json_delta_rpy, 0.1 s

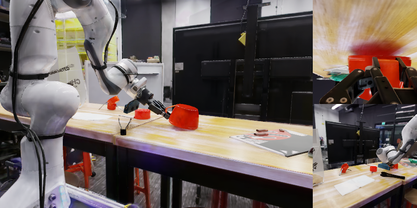R 501 -186 48, 15 -78 -61, 98 18 1, 31. Camera -390 -576 243, 88 45 -14, 45 -89 1

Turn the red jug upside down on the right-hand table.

{"arm": {"position": {"x": -0.2, "y": 0.4, "z": -2.5}, "rotation": {"roll": 0.4, "pitch": 0.1, "yaw": -0.1}, "grip": 0.00}}
